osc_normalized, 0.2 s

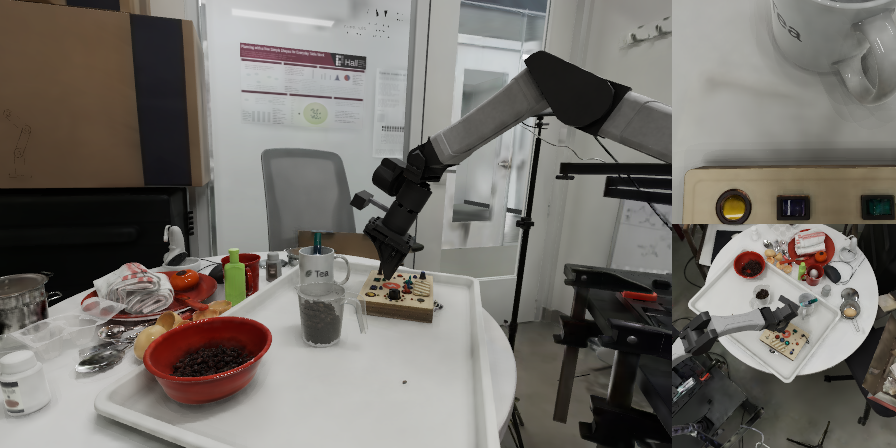R 522 -203 72, 46 7 -88, 13 -99 -1, 0. Camera 354 480 313, 39 -90 -19, -92 -40 2

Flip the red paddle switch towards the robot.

[-0.014, 0.006, -0.051, 0.011, 0.008, 0.008, 1.00]
